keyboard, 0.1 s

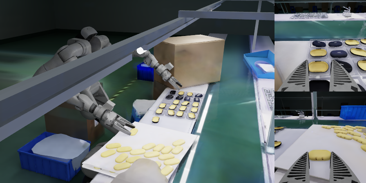R -38 761 1431, 87 42 -26, -28 0 -96, 69. L 345 735 2116, 73 63 -26, -34 0 -94, 75. Camera 803, 0 34 94, 100 0 0

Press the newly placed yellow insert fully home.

R> r3 x9 L> a3 r4 s5
